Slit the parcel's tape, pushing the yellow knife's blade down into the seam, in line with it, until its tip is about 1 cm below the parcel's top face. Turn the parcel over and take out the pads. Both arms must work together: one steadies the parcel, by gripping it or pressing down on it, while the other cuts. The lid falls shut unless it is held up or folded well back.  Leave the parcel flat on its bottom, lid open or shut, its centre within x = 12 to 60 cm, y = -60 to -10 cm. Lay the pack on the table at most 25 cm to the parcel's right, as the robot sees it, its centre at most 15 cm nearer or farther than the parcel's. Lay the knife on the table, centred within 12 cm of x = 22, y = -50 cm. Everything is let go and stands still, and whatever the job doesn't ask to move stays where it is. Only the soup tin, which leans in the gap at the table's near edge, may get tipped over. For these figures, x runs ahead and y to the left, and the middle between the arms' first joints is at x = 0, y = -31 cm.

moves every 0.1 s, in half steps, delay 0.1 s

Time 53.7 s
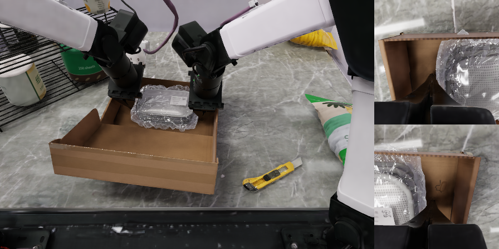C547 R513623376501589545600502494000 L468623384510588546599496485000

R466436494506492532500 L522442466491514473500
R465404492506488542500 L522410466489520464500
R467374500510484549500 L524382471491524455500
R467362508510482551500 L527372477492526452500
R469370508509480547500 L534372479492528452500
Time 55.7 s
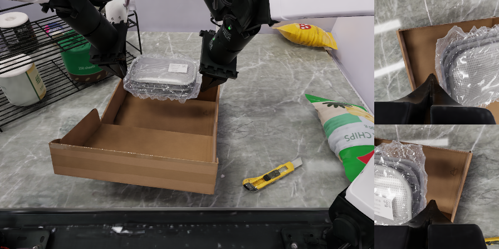C547 R512598375474585546596527504000 L468597382535585539593473476000

R477490506504496509500 L526498489495508489500
R477490506504496509500 L526498489497508488500
R476490504502498510500 L527498491497508488500
R477490506502498510500 L527498491497508488500
R497468511511504510500 L549478507503516489500
R519448518516512508500 L571456522509524487500
R552432528526524506500 L611440549519536485500
R583432535533536500500 L642448566523546484500
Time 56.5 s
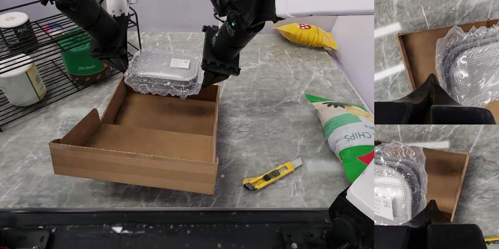C547 R515592377474582552596529502000 L472589387539581544591473470000

R604460538535544493500 L668486570523556484500
R615494540534550489500 L680516569523562484500
R619518549535554483500 L686532572525564484500
R621522559538560480500 L690532577531562482500
R614522563538560478500 L683530575534558479500
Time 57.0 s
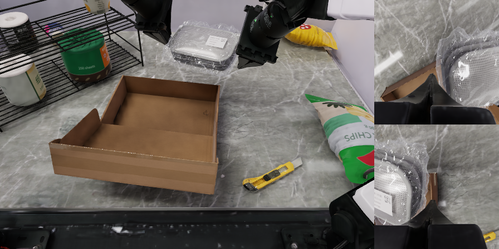C547 R537586383497570571596522481000 L500586405557570543576475440000

R610524562538558478500 L675532566534556477500
R594538557534552479500 L654550549528550479500
R584556549530548480500 L638570534522544482500
R563584540523540484500 L608602513514534488500
R549610533517534486500 L589624501508526492500
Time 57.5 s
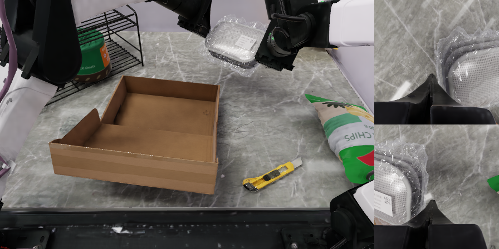C547 R553592390525556579590515460000 L522593421573555541558483420000

R532622523512528489500 L567634486505516495500
R521622518509524494500 L554638478503510497500
R512606514507522496500 L544638471502504500500
R505592511508520498500 L538624472502500501500
R498572511510516500500 L535606475505498503500
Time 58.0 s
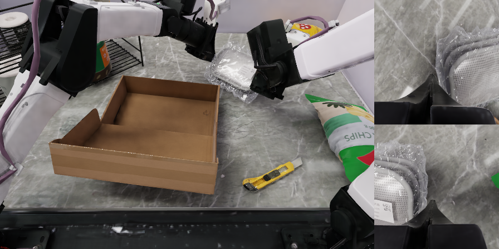C547 R558615392538556574586507450000 L525613422574554541557485419000

R493562506511514502500 L533594473503496503500
R492546502509512502500 L532584472
R492534500509510502500 L534576469499498504500
R505528488507508502500 L523572478495500505500
R516524480505506503500 L513574485493500506500
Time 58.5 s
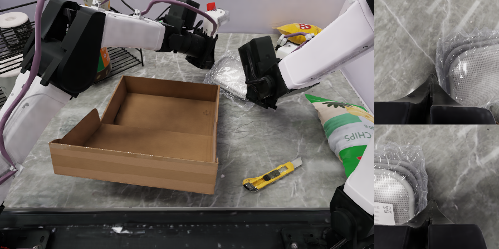C547 R558621393543554573584507446000 L526616423572551547560490420000

R527522467502504501500 L500574492491502504500
R537518458 L490568502491502504500
R541504457 L486550510491502504500
R545492458499508496500 L478530518493500504500
R542466463500508490500 L474494519499498502500
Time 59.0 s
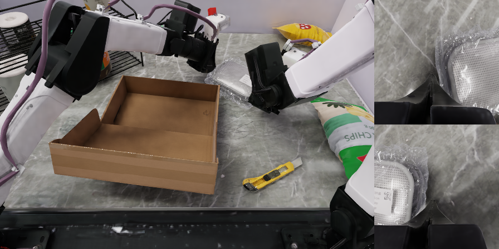C547 R559619390538553576584514448000 L527619422574552543557487419000

R540448461499508486500 L470468520502496501500
R536428454497508480500 L463438515506494499500
R532420447496510474500 L462398511511494495500
R524418439495510470500 L451364504516494490500
R514422433492512467500 L441354496518492489500
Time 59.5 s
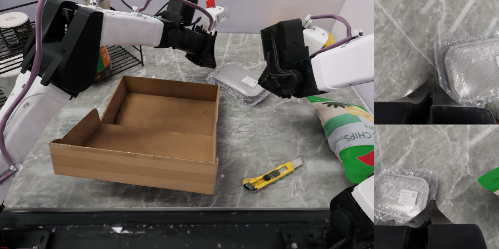C547 R559598388537543582585521451000 L525609422576549543555486418000

R508438422490514467540 L431378486516492490540
R506452416488516466540 L428404485515490492540
R508474416486518468540 L430440482511492495540
R513490421487520470540 L434460483509492496540
R524504437488522474540 L446478491508492498540
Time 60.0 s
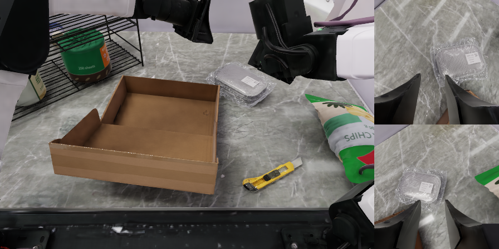C547 R550582379537538585587517455056 L515587415579541545554488417056

R531512449490522476530 L456486498508490498530
R538516464490522478508 L469492510508490500509
R541516474492520477500 L475500514506490501500
R540516480495516479500 L478504518506490501500
R537516483495514479500 L476506518504490501500
